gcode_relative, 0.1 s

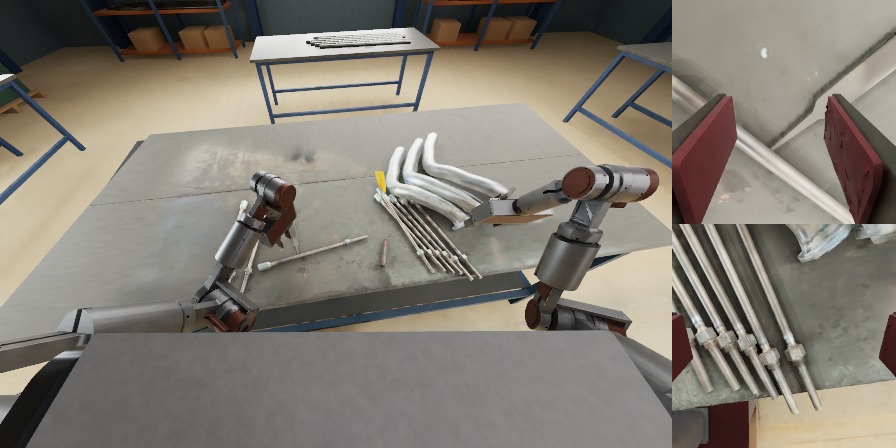R 470 -455 203, 37 -1 -93, 0 -100 1, 84. L 493 213 73, 1 1 -100, 88 -47 0, 39. Base. Head 0 54. Camera 60 5 766, 59 1 -81, 0 -100 -2

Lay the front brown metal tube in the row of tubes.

T2 G91 G1 X-1.8 Y-13.8 Z-2.3 A-0.2 B0.1 C8.2 S39.8
